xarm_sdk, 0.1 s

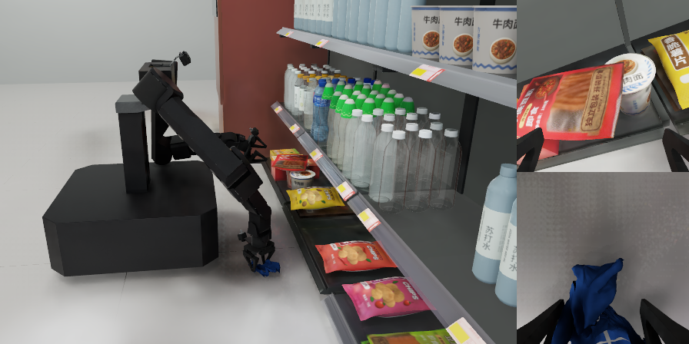R 339 -286 -59, -1 0 -100, 79 62 -1, 61. L 435 235 218, 92 1 -38, -12 -94 -33, 99. Camera 142 -1757 858, 12 93 -34, 99 -13 0
right.set_servo_cartesian([339.2, -286.3, -58.6, -179.4, -0.4, 128.0])
right.set_gripper_position(516)
left.set_servo_cartesian([435.1, 234.9, 218.2, -139.3, -59.8, -44.0])
left.set_gripper_position(840)

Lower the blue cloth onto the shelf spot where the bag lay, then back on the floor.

right.set_servo_cartesian([338.8, -285.8, -58.2, -179.5, -0.5, 128.0])
right.set_gripper_position(506)
left.set_servo_cartesian([435.1, 235.1, 218.2, -139.3, -59.8, -44.0])
left.set_gripper_position(839)
